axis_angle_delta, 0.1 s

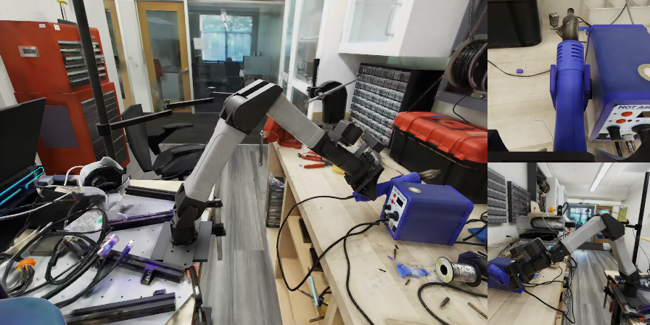R 551 113 71, 86 -14 -50, -15 -99 1, 55. Camera 131 -487 467, 4 90 -44, 100 -4 3

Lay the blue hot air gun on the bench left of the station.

position: 1.3 -0.2 0.5; rotation: 0.30 -0.91 -0.27 1.5; gripper: 5.6
